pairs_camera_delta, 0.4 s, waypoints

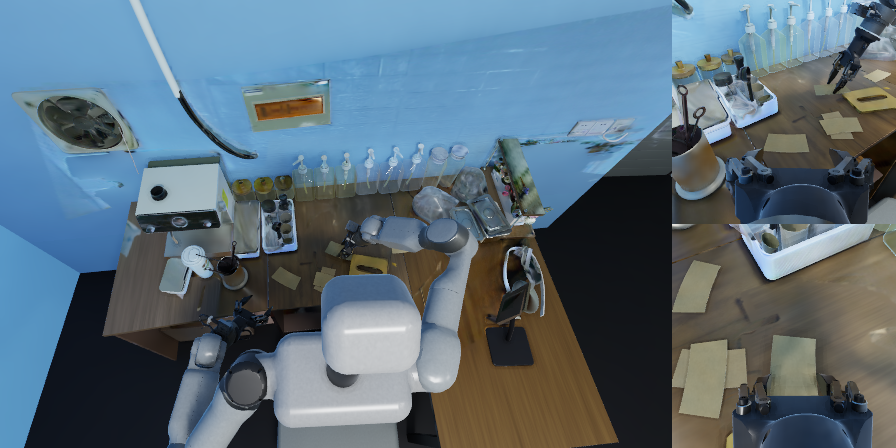R 19 113 1575, -40 32 86, 32 -83 46, 61. L -273 285 1327, 37 -36 85, 89 41 -22, 89. Camera 1485, 1 -49 -87

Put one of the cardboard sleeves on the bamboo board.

R: position x=+109 y=+40 z=-19 rotation rx=-0.1 ry=-6.1 rz=-11.7 grip=-10
